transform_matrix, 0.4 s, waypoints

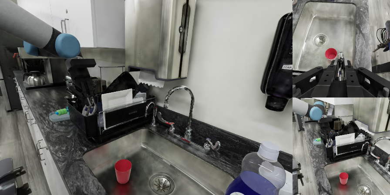R 470 101 233, 5 -57 -82, -100 -8 0, 10. Camera 244 -462 434, 67 69 -29, 72 -69 4
matrix: 0.062 -0.997 0.046 0.470 -0.815 -0.077 -0.574 0.101 0.576 -0.002 -0.817 0.233; gripper: 0.010

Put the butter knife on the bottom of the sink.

matrix: 0.060 -0.997 0.049 0.473 -0.815 -0.077 -0.574 0.061 0.576 -0.005 -0.817 0.303; gripper: 0.000
